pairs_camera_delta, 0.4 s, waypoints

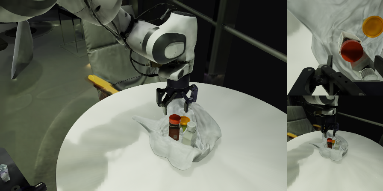R 115 59 861, 0 85 53, 98 -12 18, 70. Camera 648, 0 -85 -53

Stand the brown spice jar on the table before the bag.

position x=+2 y=+32 z=+25 rotation rx=+0.2 ry=-0.1 rz=-0.1 grip=+1
